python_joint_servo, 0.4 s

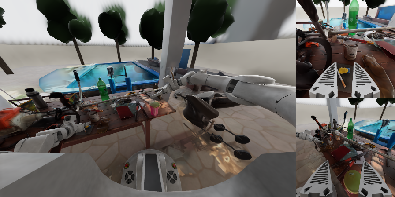R joints -5 -37 -84 -54 56 -14 56, 463 -30 276, 27 79 -54, 94 -33 0, 119. L joints 100 22 -33 -108 -22 48 -11, 281 577 78, 80 20 -56, 25 -97 0, 60. Base. Camera -239 23 634, 86 0 -50, 0 -100 0
right.servo_j([-0.089, -0.643, -1.460, -0.941, 0.981, -0.245, 0.980])
right.gripper.move(0.119)
left.servo_j([1.753, 0.391, -0.580, -1.893, -0.387, 0.840, -0.190])
left.gripper.move(0.060)
base.move(0.000, 0.000, 0.000)

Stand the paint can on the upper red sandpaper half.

right.gripper.move(0.120)
left.servo_j([1.736, 0.306, -0.538, -1.942, -0.362, 0.775, -0.094])
left.gripper.move(0.105)
